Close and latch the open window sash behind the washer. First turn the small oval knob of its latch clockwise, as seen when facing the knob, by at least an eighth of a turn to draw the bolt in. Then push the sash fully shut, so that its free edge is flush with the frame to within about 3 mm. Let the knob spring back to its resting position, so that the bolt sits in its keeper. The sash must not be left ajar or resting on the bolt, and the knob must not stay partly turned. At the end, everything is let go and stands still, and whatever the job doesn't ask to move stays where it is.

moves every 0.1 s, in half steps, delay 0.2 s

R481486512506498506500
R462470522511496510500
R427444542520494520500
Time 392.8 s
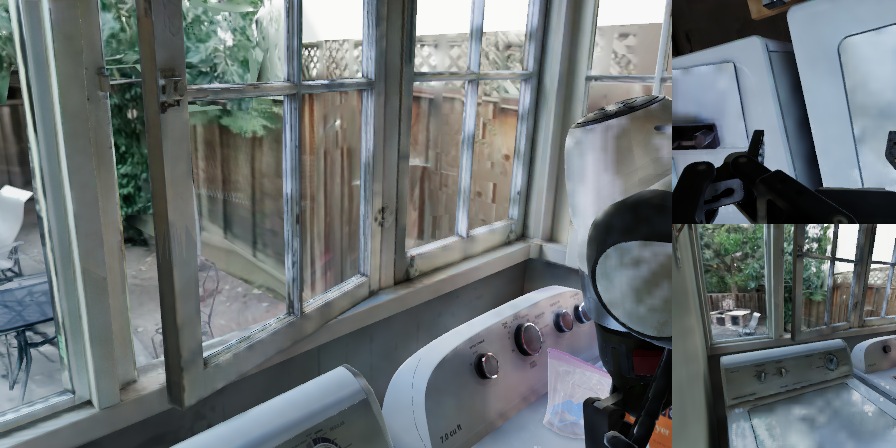C515 R577593368528596505415527455088e610505258

R399422555528492527500
R380406561533492533500
R375402563536492535500
R375400563536492535500
R375402563534492534500
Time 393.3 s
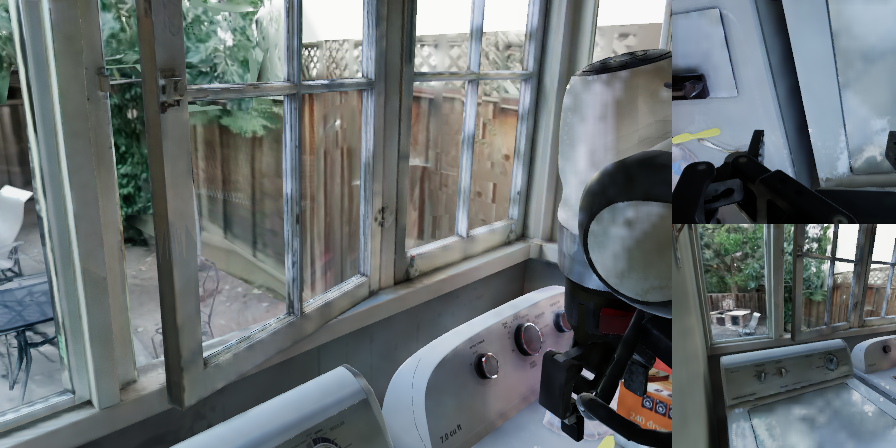C515 R562582378513597523414522454088e612506259

R375402563534492534500
R374404565534490536500
R374406567532490535460
R373408569532490535460
R370408570531490532460
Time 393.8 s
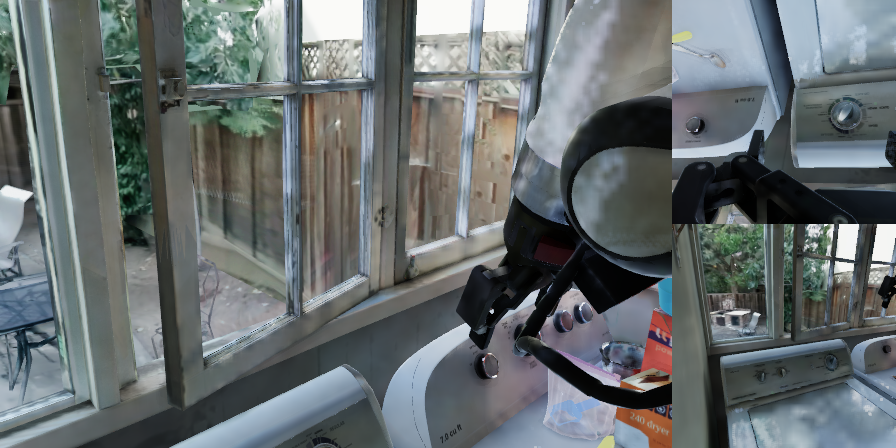C515 R540564390490588546413515452086e613505261

R370408572531490532461
R368408571531488532471
R369408574532488535481
R369408574532488535492
R369406574532488535500
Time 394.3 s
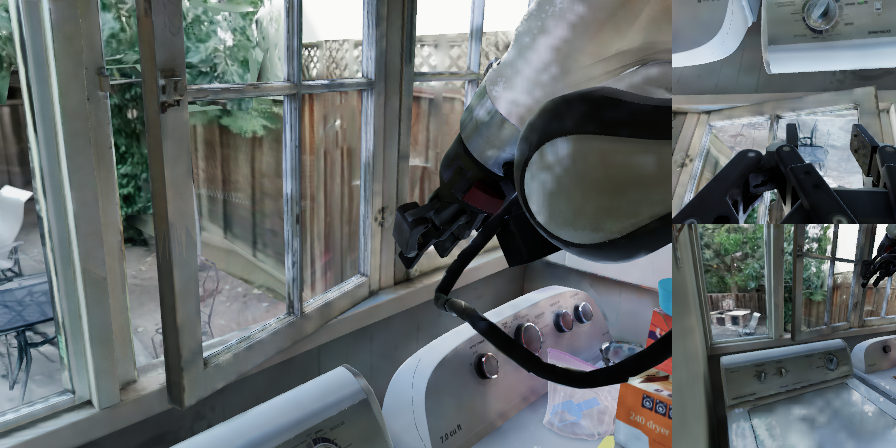C515 R518546402469572562415509448035e609501268

R368406575531488532500
R368404575531486532500
R368404577533486533500
R367404579533486533500
R366404581534486534500
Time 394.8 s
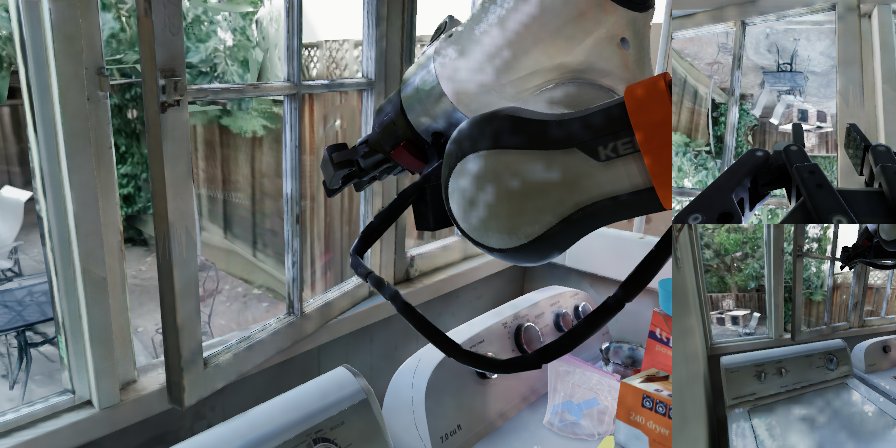C515 R497529413451548572419504442036e600497281

R369402584534486534500
R370400587534486534500
R372400588534486534500
R386410580531486531500
R404420571528488527500
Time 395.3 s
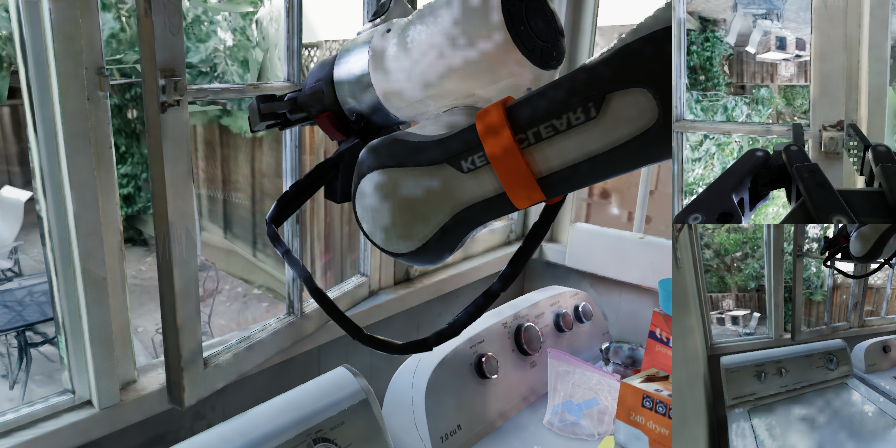C515 R474513424436521574424500435036e586496297

R435442555519492518500
R463460538514496509500
R483470524509500505500
R493474512508500503500
R495478507506500502500
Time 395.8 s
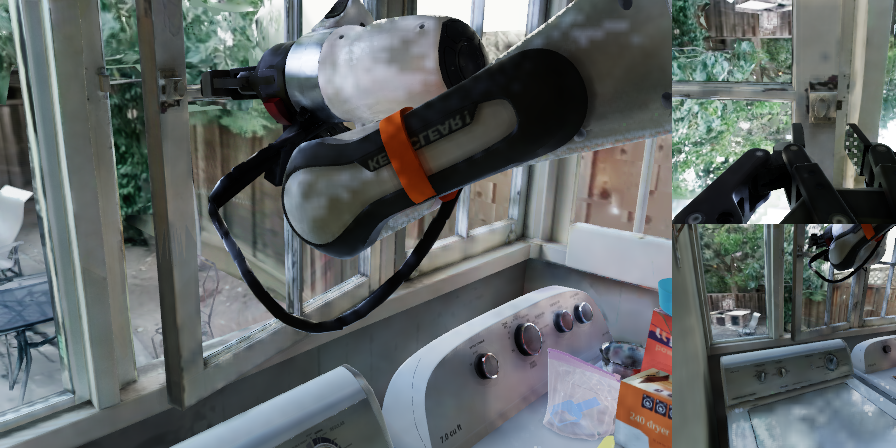C515 R463506432431507572428499431036e577498311

R496482505
R498488506
R498494506
R499500504
hold
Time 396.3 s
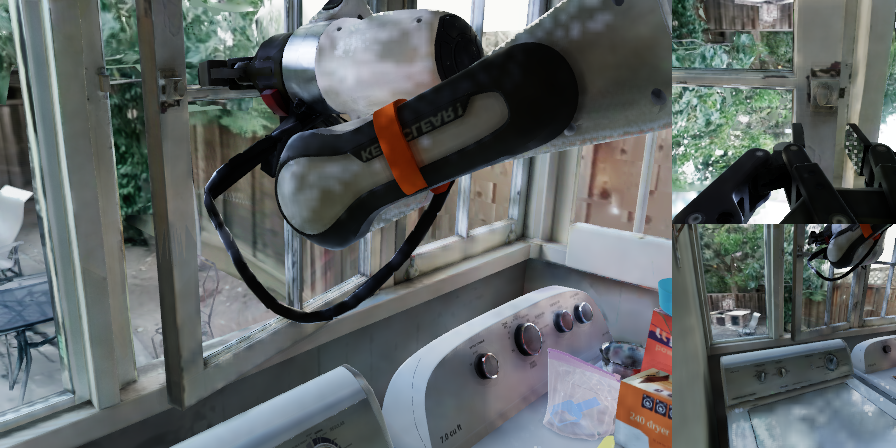C515 R462503433431505572428500431036e577499312

hold
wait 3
R485508512502496501500
R468518524502490501500
R468518524502490501500
R462520533501488503500
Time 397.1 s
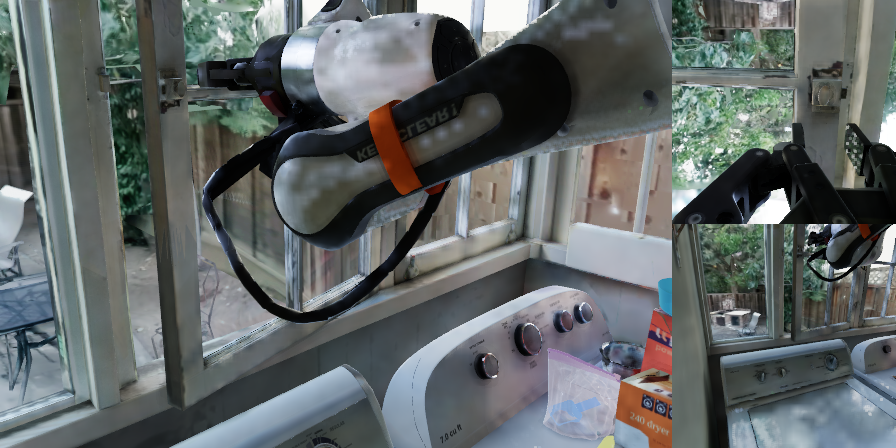C515 R461504434430504571429501430036e576500315

R460516534501486504500
R457512529500486506500
R466506524500488506500
R469504521498490506500
R471502515499490504500
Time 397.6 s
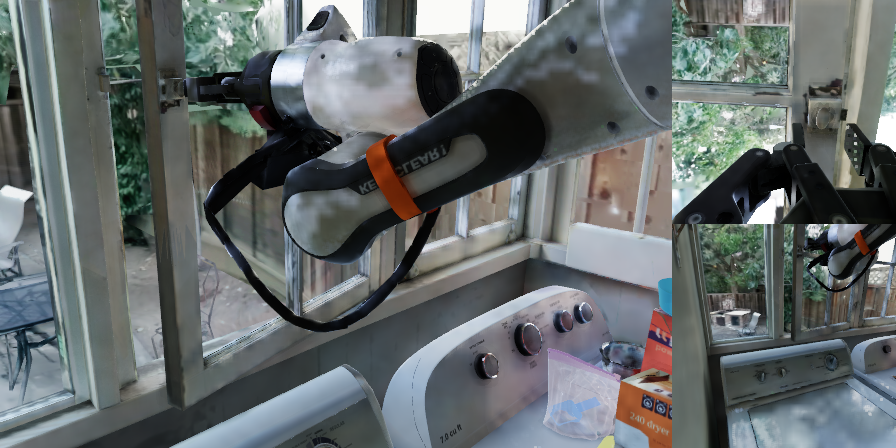C515 R455507439426503567433501426036e574503323

R472500511499490504500
R474502512499490502500
R479504510499492502500
R481504510
R479504510
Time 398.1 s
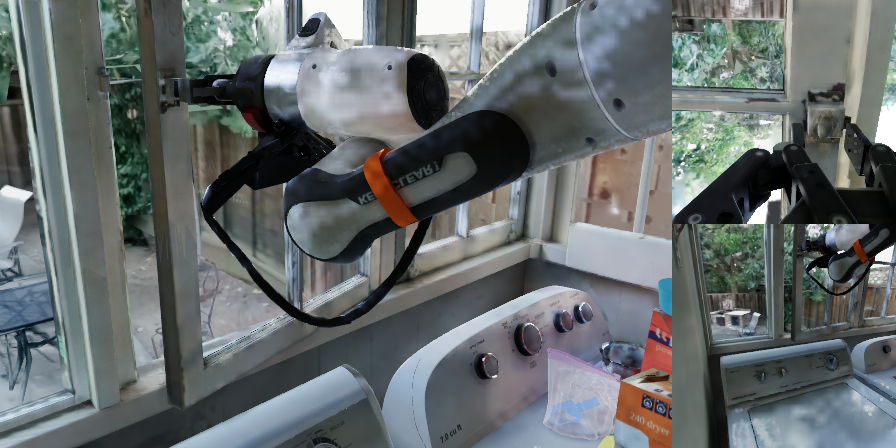C515 R452507442423501563437501423036e573506330

R479504505
R482506502
R487508500
R489508496
R489508494
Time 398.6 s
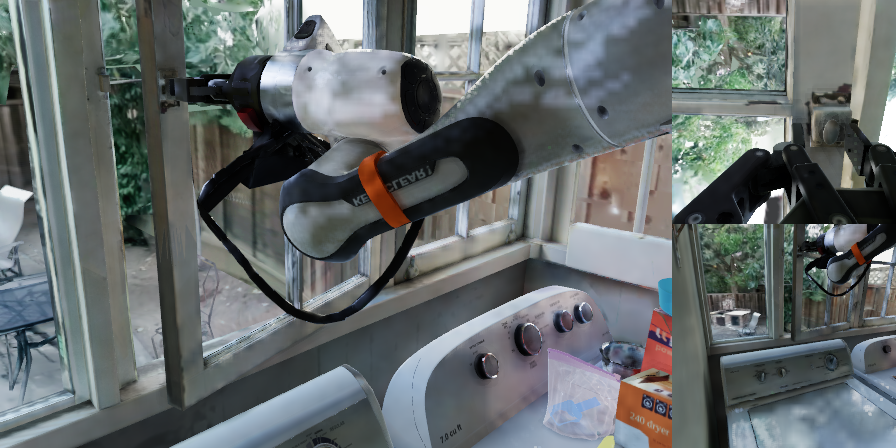C515 R450507444422499563437500422036e572508333

R489508494
R491508495
R494506500
R497504501
hold
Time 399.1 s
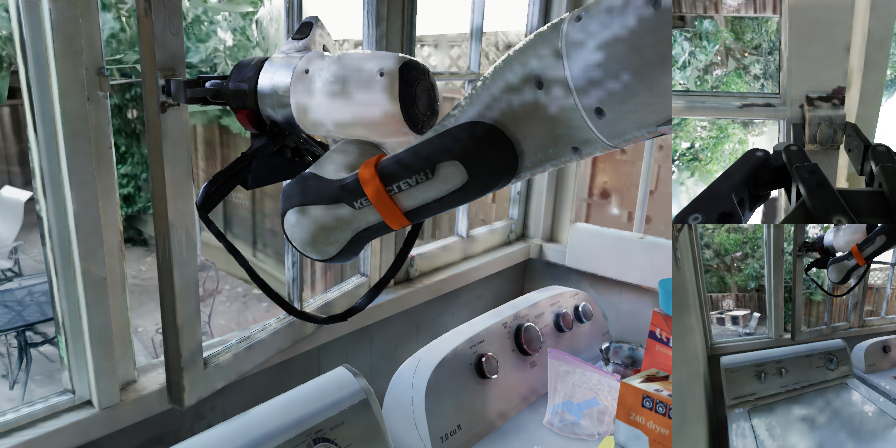C515 R449507443421500562438500421036e572509333

hold
hold
hold
hold
hold
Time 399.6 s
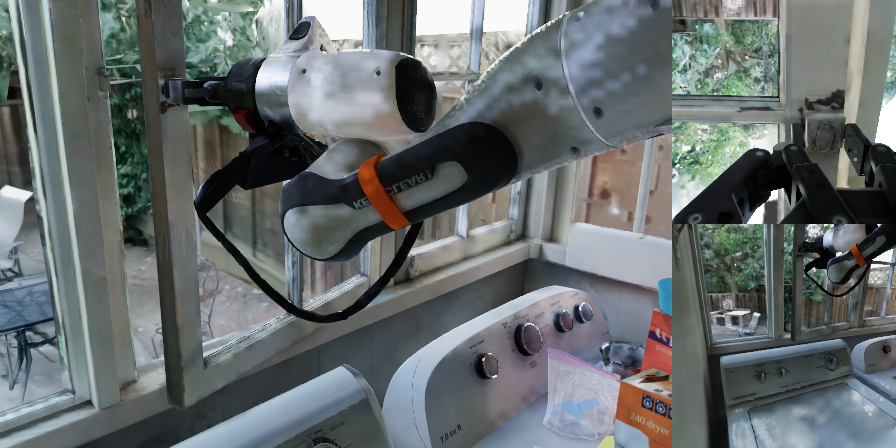C515 R449508443421501562438500421036e572509334

hold
R503500499500500500464
R503500499500500500464
R503500499500500500466
R503500499500500500477
R503500499498500499487
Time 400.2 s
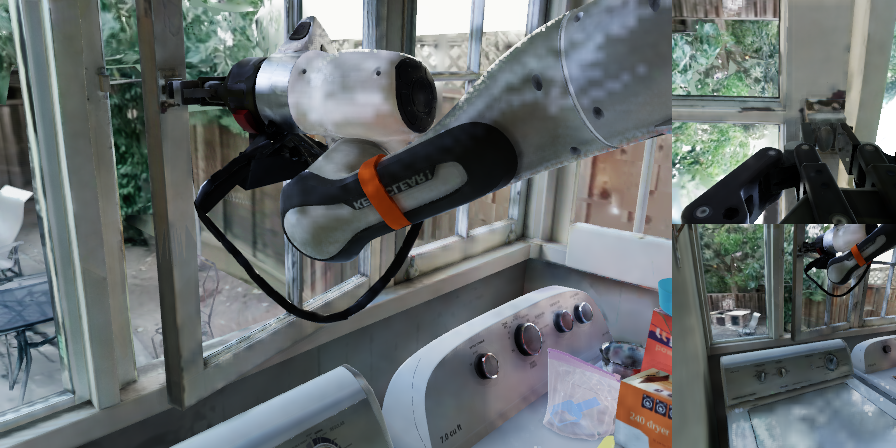C515 R449508443421501562438500421013e572509334

R504500501500500500488
R504500501500500500488
R502500501500500500488
hold
hold
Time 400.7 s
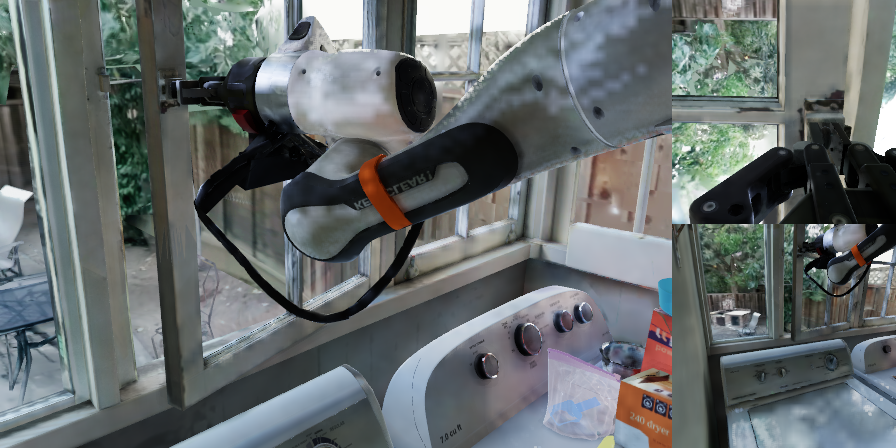C515 R448508443421501562438500421012e572509334

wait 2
R502500501468502524490
R502500501435502549490
R502500501407502573490
R502500501393502584490
R501500503392502586490
R501500503395504585490
R492500510427504561490
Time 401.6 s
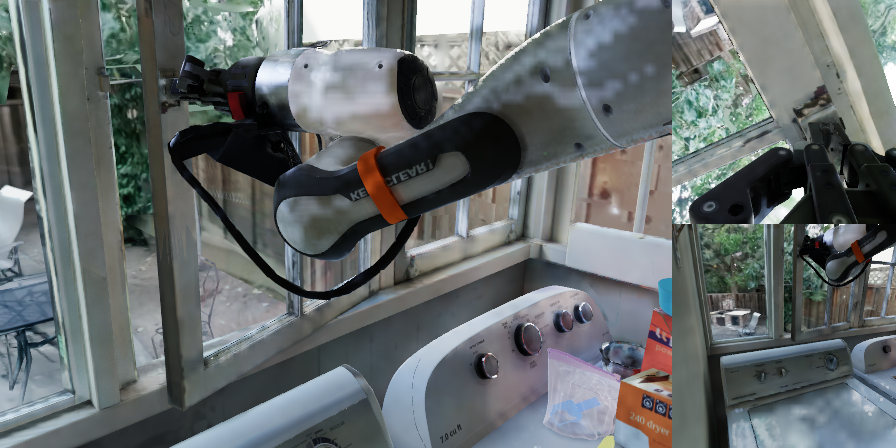C515 R449507443421502561450440438012e574509334

R481500518457506537490
R463500531480508520490
R446500544491510514490
R433498554497510508490
R427498561502510505490
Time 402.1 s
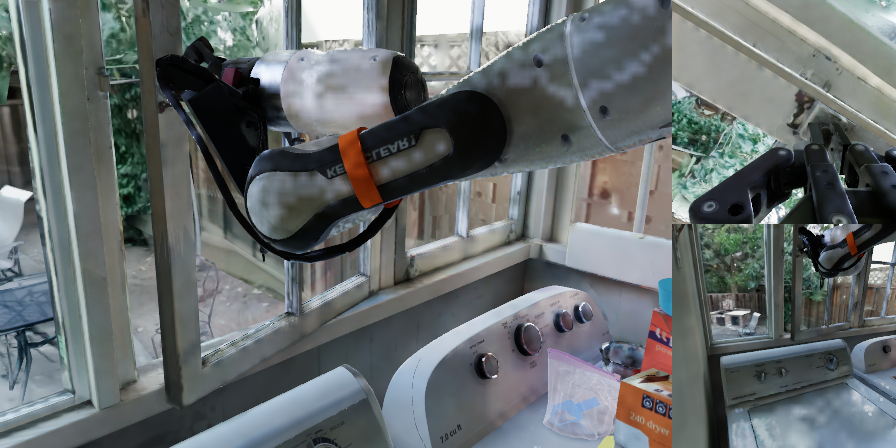C515 R446507445423502564467413463012e571510335

R423500566503512503490
R422500567505512504490
R427500567505512504490
R432500563508510503490
R441500557508508503490
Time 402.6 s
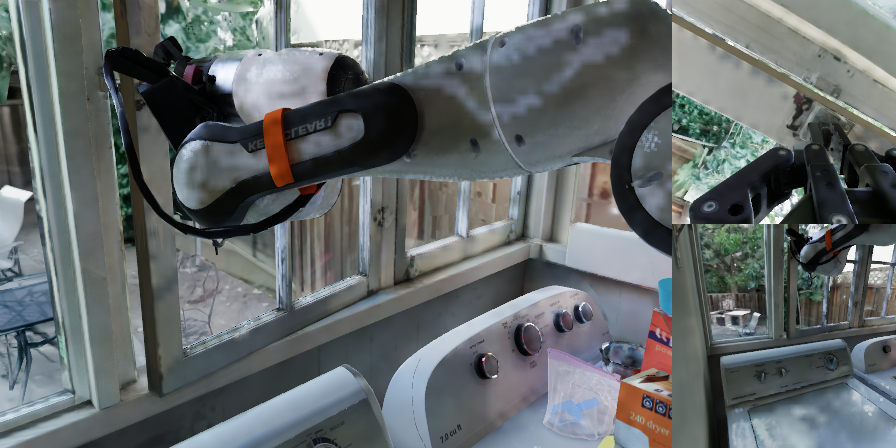C515 R435507453427502568466412467012e558518337

R450500550508508501490
R459500543506506500490
R465500536506506500490
R471502532506506500490
R478502526506504502490
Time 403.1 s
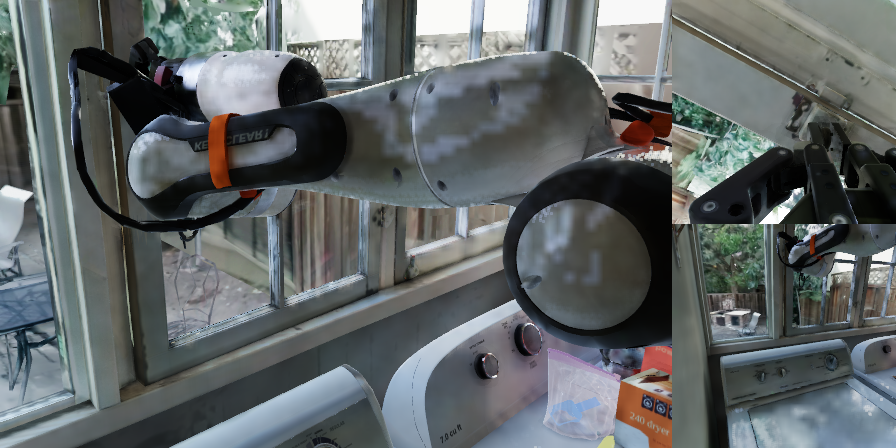C515 R428507460430501571465412467012e546528340

R478502524506504502490
R481502523506504502490
R482502519503504503490
R485502518
R488502515
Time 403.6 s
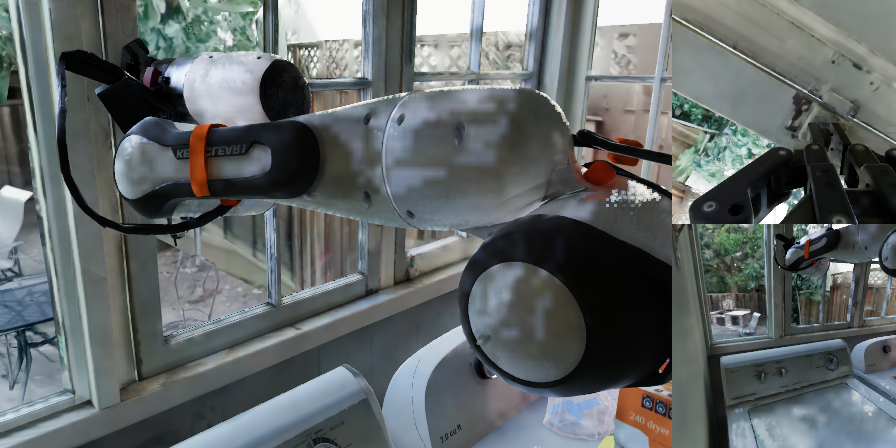C515 R425507463431501572464413466012e542534341

R491502512
R493502508
R495502507
R495502507
R496502505
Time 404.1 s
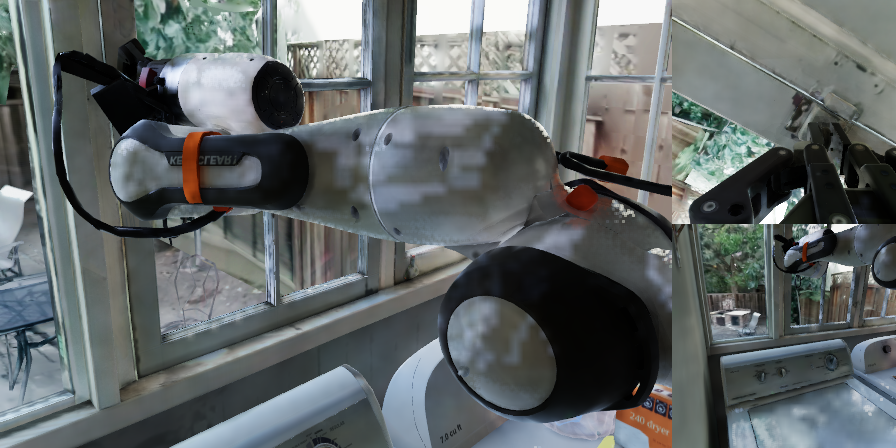C515 R424507464431500573464413466012e539538343

R499502504
hold
hold
hold
hold
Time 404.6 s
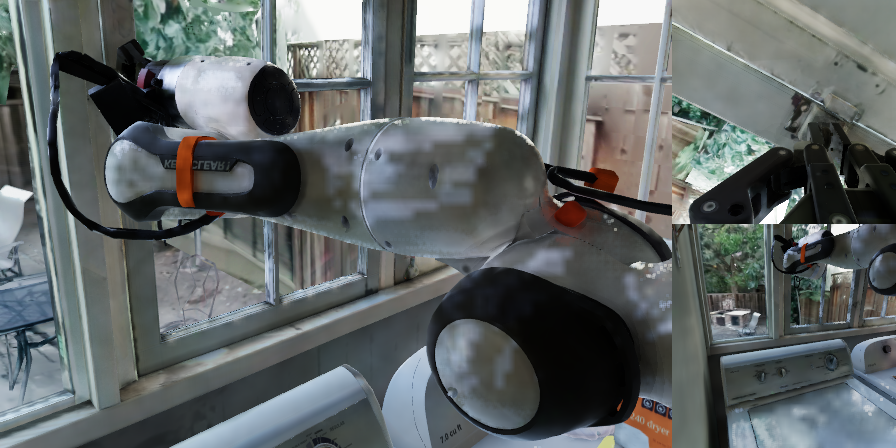C515 R423507464432499573466412466012e538541343

hold
R502502501501502498532
R502502501501502498532
R502502501501500498532
R496504494500500500522
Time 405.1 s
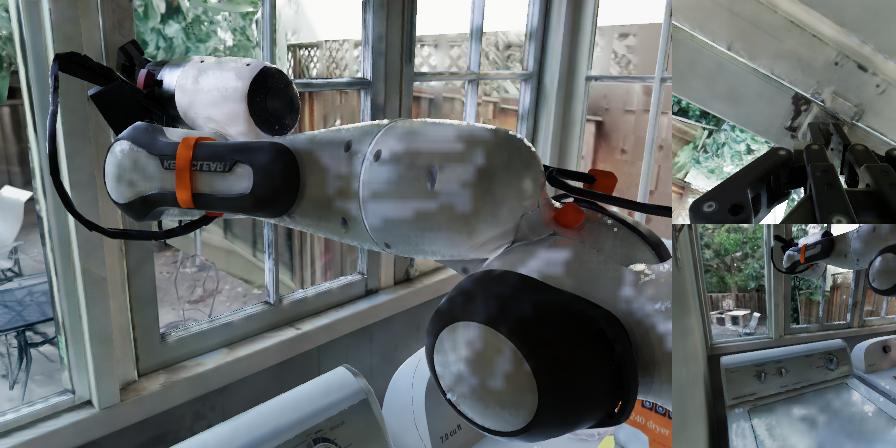C515 R424507465432499574465413466022e538541343

R491504490500498500512
R490502488
R491500488
R493500491
R498498495
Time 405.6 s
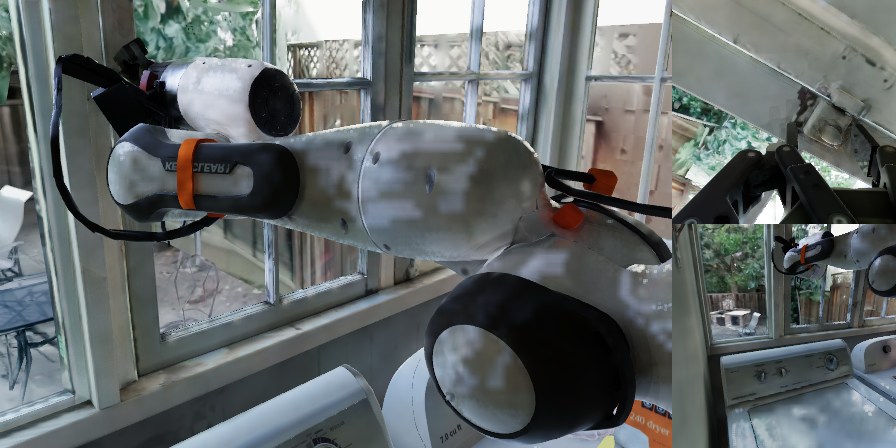C515 R424507465432499574465413466044e538541343

hold
hold
hold
hold
R516498487502504501500
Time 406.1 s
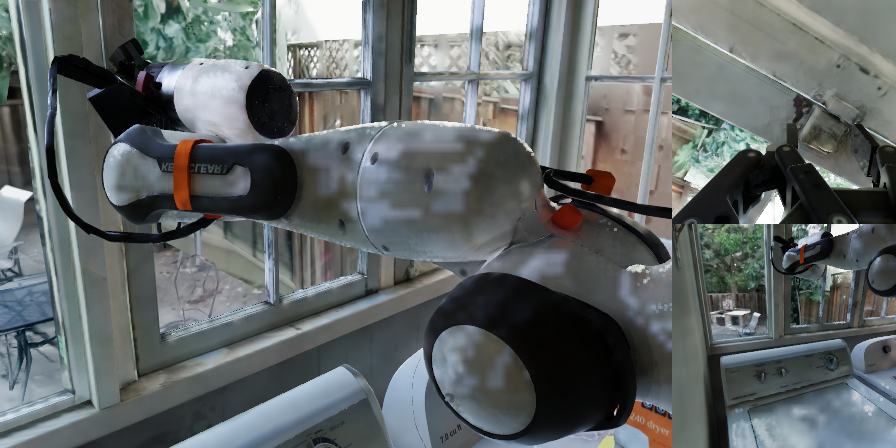C515 R423507464432498573465413466044e538540342

R530498470502506501500
R539498457502510501500
R544500450500510500500
R547500453497510501500
R547502464496510501500
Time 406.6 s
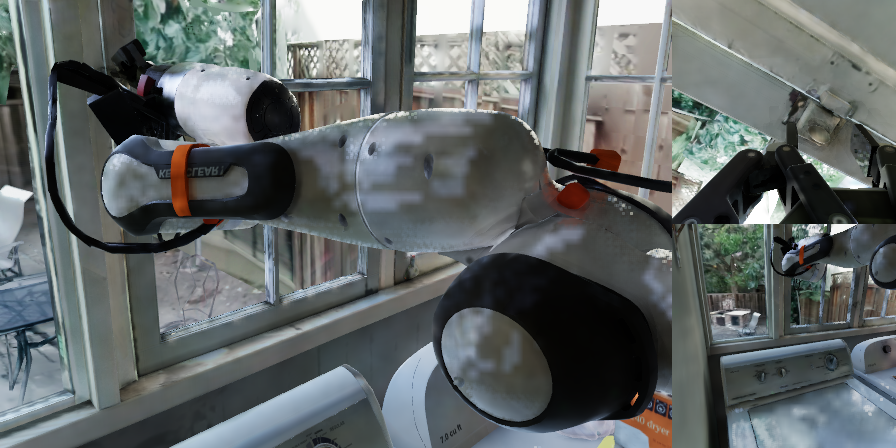C515 R426506460434494575466414463044e539535339

R544504473496510501500
R540504478496508499500
R532504482498506499500
R528502482497506501500
R524500485497506501500
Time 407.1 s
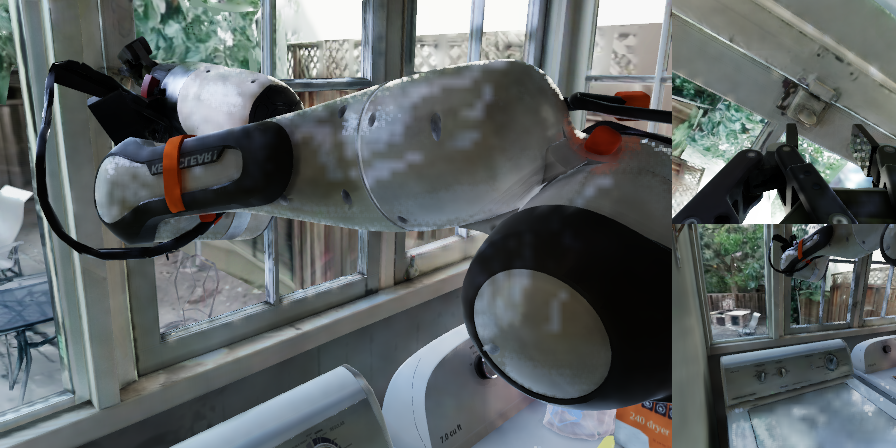C515 R431506454437493577465414464044e540526331

R523498485
R521496484
R517496489
R515496495
R511496498
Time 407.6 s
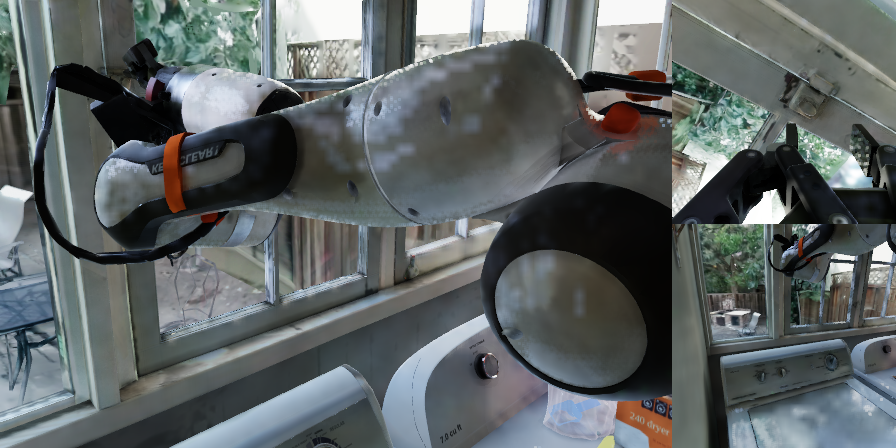C515 R433507452438493578465414464044e542523328

R509496499
R507494498
R505494498
R505494498
R503496499
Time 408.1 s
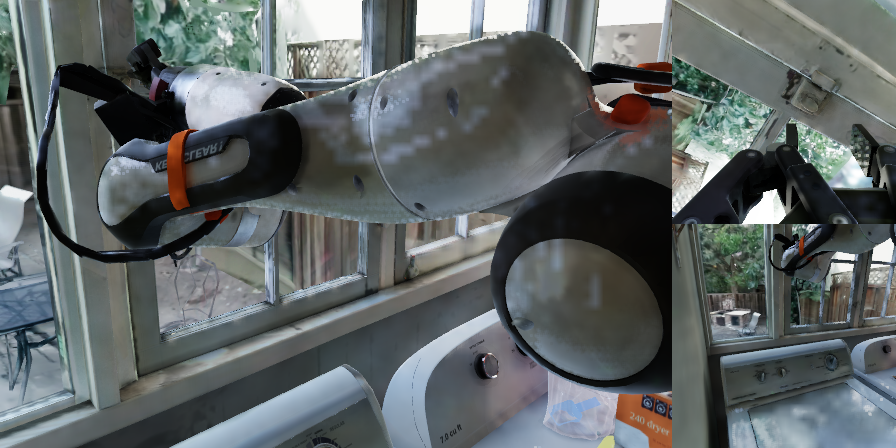C515 R434506452439493579464413465044e542522327

hold
hold
hold
hold
hold
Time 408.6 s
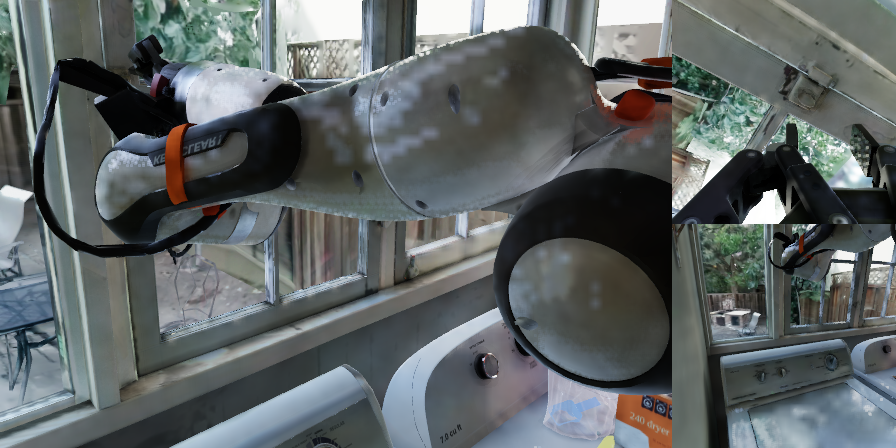C515 R435506452439493579465413465044e542521326

hold
hold
hold
hold
hold
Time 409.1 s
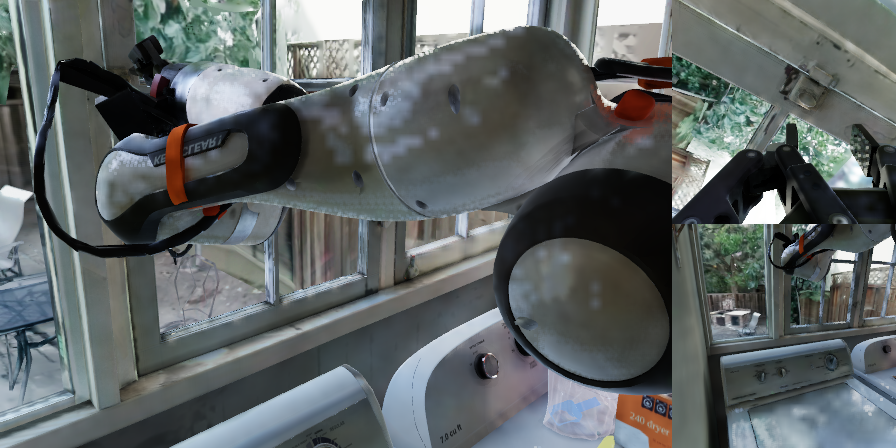C515 R435506452439493579465413465044e542521326

hold
hold
hold
hold
hold
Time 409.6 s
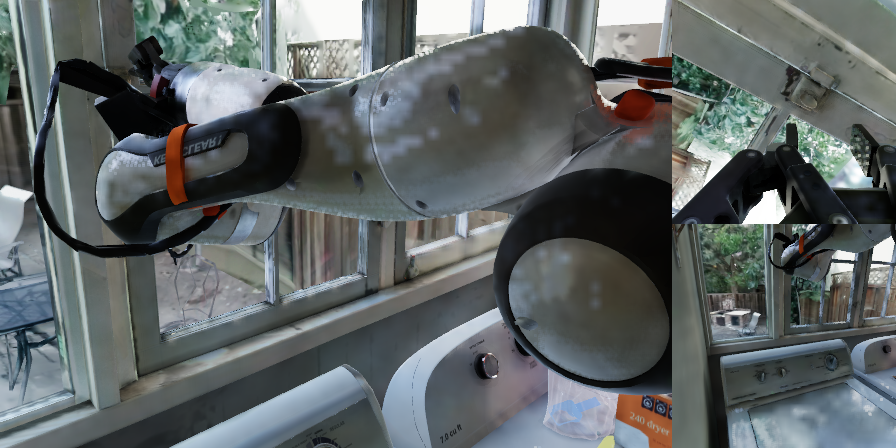C515 R435506452439494579464413466044e542521326

hold
hold
hold
